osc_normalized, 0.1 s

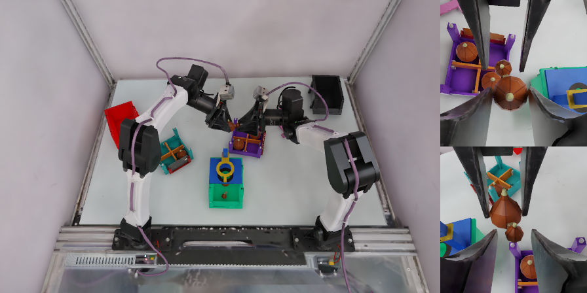R 373 -34 176, 14 98 -15, 97 -17 -19, 38. L 371 7 180, -19 -87 -46, -97 10 21, 39. Camera -174 13 968, 50 3 -87, 1 -100 -3

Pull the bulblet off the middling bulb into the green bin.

[0.000, 0.000, 0.000, 0.000, 0.000, 0.000, 0.20, 0.000, 0.000, 0.000, 0.000, 0.000, 0.000, 1.00]
